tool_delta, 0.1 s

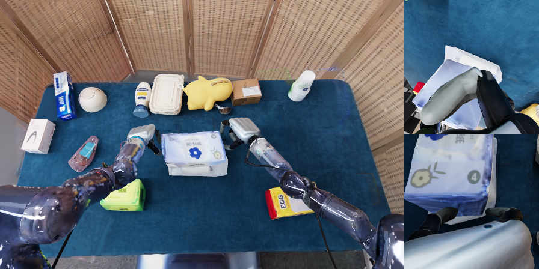R 87 749 295, -62 78 -11, -18 0 98, 43, tips 1 91 123, -5 128 145, -20 74 102, -28 70 78, -43 71 65. L -148 760 268, 59 80 -13, -26 34 90, 43, tips 3 89 124, 19 131 143, 28 80 100, 37 74 77, 49 74 66. Camera 854, 1 92 39, 100 -1 0

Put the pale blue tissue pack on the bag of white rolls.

R489499487500498500499 L510501488499500499499t500500500i500500500
